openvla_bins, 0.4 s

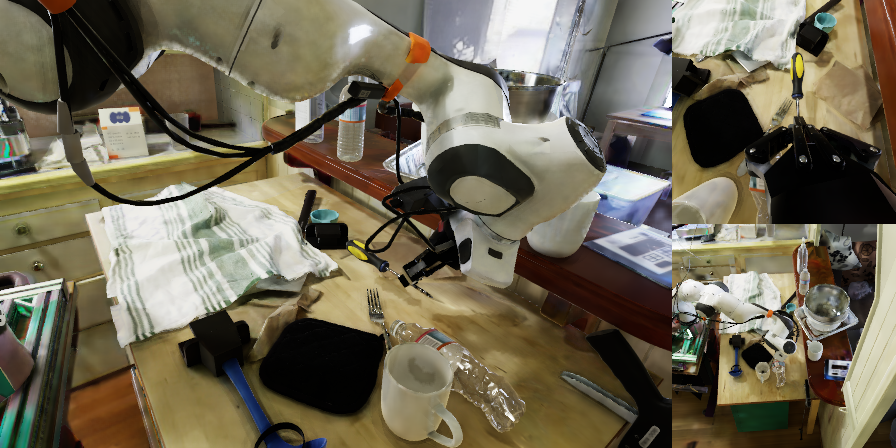R 121 91 665, -40 50 77, 75 -31 59, 6. Camera 467, 4 -89 -46

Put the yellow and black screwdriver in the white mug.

128 128 128 128 127 128 0
